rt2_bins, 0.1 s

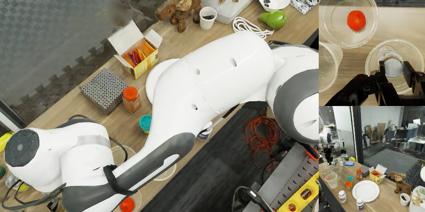R 517 464 128, -16 -1 -99, -2 100 0, 27. Camera 289 415 989, 29 -29 -91, -71 -71 0

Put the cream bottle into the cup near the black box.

0 128 128 128 128 128 128 254
